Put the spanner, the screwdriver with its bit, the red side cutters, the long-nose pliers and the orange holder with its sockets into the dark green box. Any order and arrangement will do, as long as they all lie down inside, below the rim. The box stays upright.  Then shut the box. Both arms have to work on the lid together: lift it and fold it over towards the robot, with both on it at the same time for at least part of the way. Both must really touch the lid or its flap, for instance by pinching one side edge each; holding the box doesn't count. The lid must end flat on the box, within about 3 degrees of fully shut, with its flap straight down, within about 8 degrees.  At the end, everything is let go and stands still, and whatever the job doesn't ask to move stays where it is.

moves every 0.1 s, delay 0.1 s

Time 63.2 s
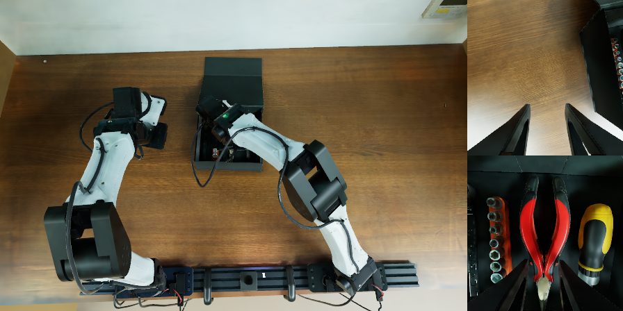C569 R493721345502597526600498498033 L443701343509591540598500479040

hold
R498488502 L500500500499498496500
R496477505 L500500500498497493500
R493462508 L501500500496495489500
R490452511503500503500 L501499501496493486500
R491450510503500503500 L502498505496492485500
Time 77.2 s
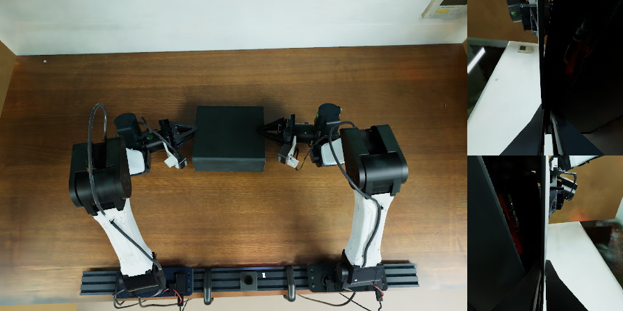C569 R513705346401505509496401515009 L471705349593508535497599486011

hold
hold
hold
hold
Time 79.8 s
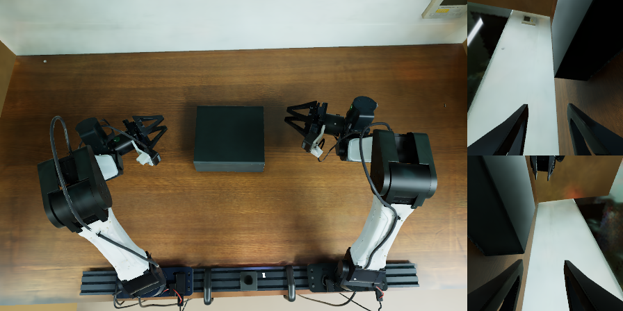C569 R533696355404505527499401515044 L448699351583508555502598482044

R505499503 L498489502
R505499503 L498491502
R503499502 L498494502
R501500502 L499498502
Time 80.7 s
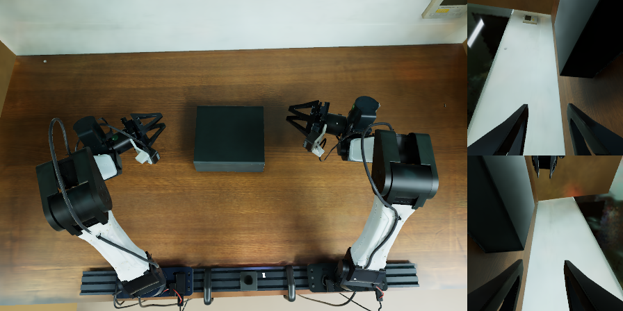C569 R534696355404505529500401515044 L448697352583508555501599485044

hold
hold
hold
hold
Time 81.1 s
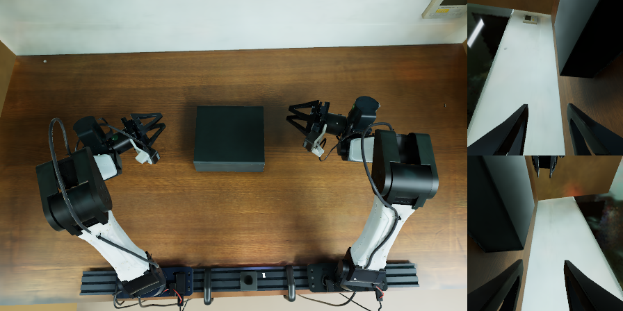C569 R534696356404505529500401515044 L448697352583508555501599485044

hold
hold
hold
hold
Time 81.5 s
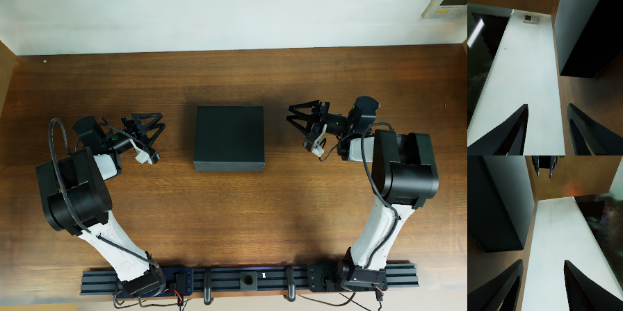C569 R534696356404505529500401515044 L448697352583508555501599485044

hold
hold
hold
hold
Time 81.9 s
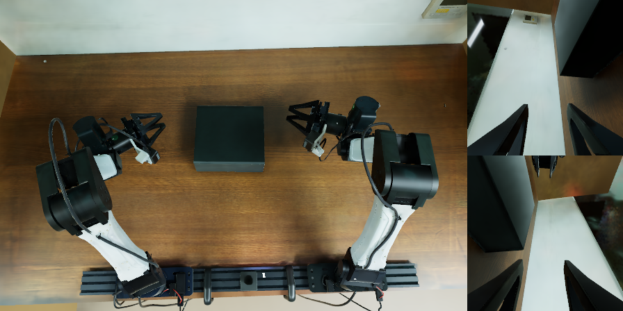C569 R534696356404505529500401515044 L447696352583508555501599485044

done
